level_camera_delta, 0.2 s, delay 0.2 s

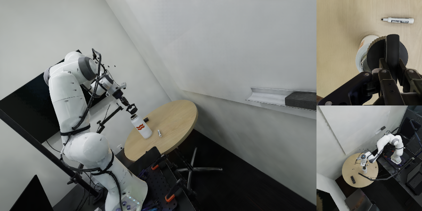R -479 330 1119, 10 100 2, 25 -1 -97, 17. Camera 647, -23 36 91, 85 53 0

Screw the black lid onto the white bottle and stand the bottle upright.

R471505512498485511483
